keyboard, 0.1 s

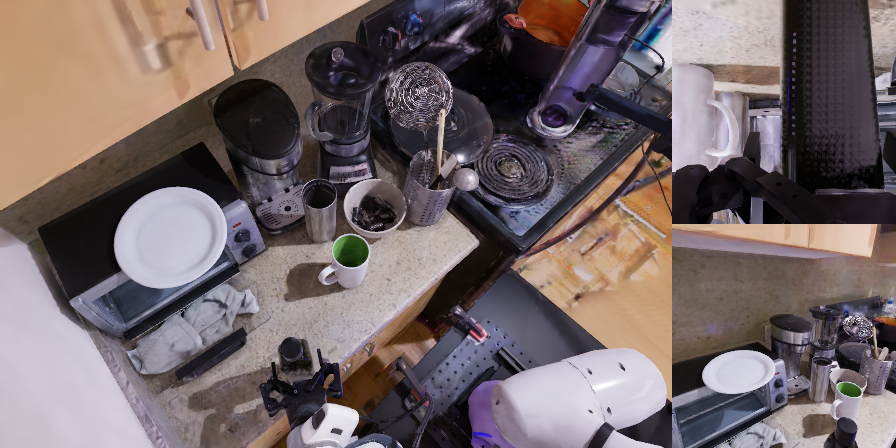R -81 885 157, -23 50 83, -96 0 -26, 88. Camera 1006, 0 89 46, 100 0 0

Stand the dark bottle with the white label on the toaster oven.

> x4
